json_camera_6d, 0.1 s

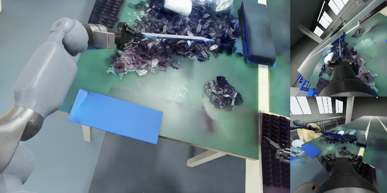R 401 107 734, -39 -50 78, 92 -26 29, 103. L -7 -218 871, 67 -19 71, -8 94 33, 7. Camera 853, 19 -40 -90
{"right": {"position": [0.401, 0.107, 0.734], "rotation": [-0.051, -0.827, -0.559, 0.921, -0.256, 0.294], "gripper": 0.103}, "left": {"position": [-0.007, -0.218, 0.871], "rotation": [0.733, 0.282, -0.619, -0.085, 0.941, 0.329], "gripper": 0.007}}

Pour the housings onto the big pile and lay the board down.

{"right": {"position": [0.401, 0.107, 0.734], "rotation": [-0.052, -0.827, -0.560, 0.921, -0.257, 0.294], "gripper": 0.103}, "left": {"position": [0.007, -0.192, 0.857], "rotation": [0.715, 0.367, -0.595, -0.110, 0.900, 0.422], "gripper": 0.000}}
